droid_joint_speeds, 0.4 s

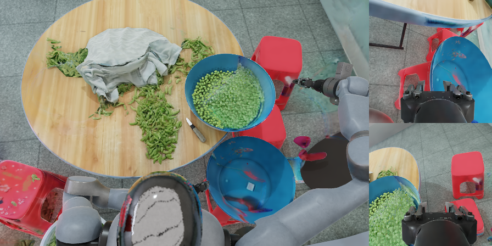R joints 54 38 -121 52 124 -32 -28, 693 -504 207, 60 27 -75, 5 -95 -30, 45. L joints 29 -68 64 -103 -102 -26 -52, 308 -133 -106, 48 -41 -77, 17 -82 54, 45. Camera -28 -30 1206, 44 1 -90, 6 -100 2

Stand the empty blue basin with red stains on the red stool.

done
